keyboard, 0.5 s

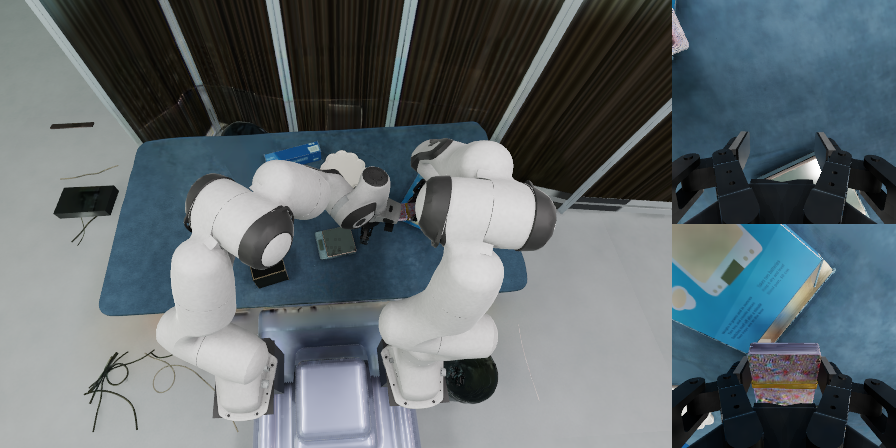R 247 1093 624, -41 91 -2, 7 0 -100, 55. L 90 1123 553, -1 100 0, -27 0 -96, 57. Camera 1181, -1 89 46, 100 1 0

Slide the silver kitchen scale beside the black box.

R> x40 L> f33
